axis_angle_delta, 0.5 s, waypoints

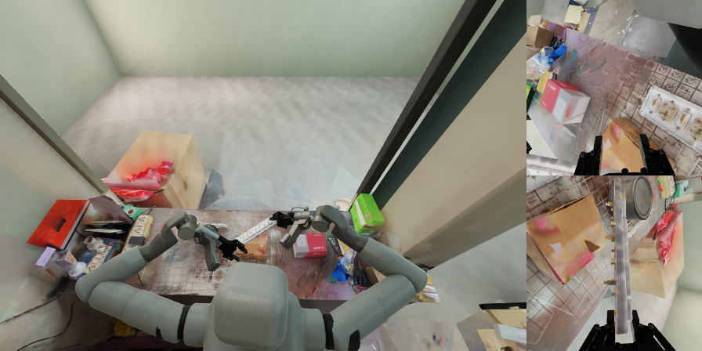R 421 -48 211, 26 73 -63, 36 53 77, 18. L 261 88 198, -15 -70 -69, -47 67 -58, 44. Camera -52 -32 1102, 64 4 -76, 5 -100 -1

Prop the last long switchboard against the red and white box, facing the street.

right position: 4.1 -1.1 -7.4; rotation: 0.30 0.72 -0.63 34.6; gripper: 0.3
left position: -2.5 3.6 -7.7; rotation: -0.04 0.67 0.74 36.9; gripper: 4.3
